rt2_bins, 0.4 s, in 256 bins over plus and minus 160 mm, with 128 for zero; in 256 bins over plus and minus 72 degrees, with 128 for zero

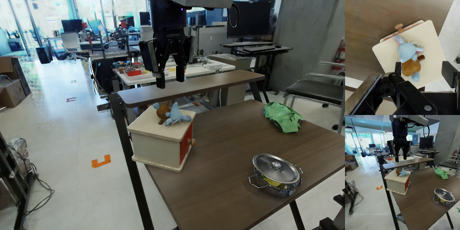R 662 314 228, -1 -1 -100, -42 91 -1, 62. Camera 264 457 356, 84 -30 -46, -35 -94 -2

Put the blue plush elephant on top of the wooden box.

0 128 128 128 128 128 128 76
